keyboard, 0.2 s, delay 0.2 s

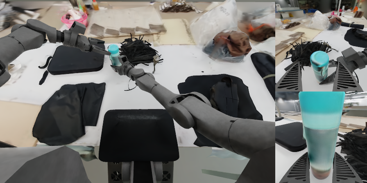R -166 634 639, -52 43 73, 81 0 58, 79. L -208 474 625, 74 55 38, 45 1 -89, 116. Base. Head 0 59. Camera 694, 0 85 52, 100 0 0

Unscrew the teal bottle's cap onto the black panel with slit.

R> x40 L> d12 f10 w7 z2
